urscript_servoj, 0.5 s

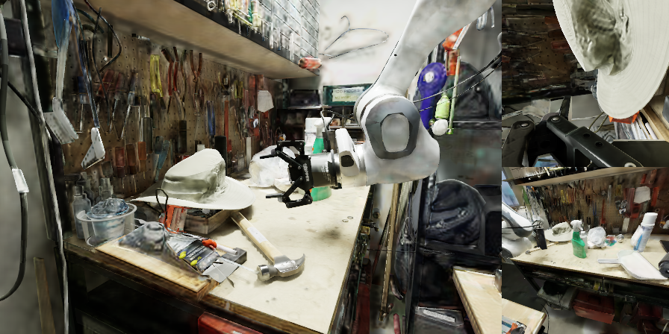R joints -6 3 -8 -152 149 121 106, 574 -55 131, 97 19 -17, -18 4 -98, 88. Camera 318 494 268, 46 -87 -18, -89 -46 -1
servoj([-0.1120, 0.0473, -0.1474, -2.6506, 2.5995, 2.1038, 1.8556])
rq_move(0)

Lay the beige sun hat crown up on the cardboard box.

servoj([-0.1154, 0.0245, -0.1617, -2.6797, 2.5535, 2.0755, 1.8841])
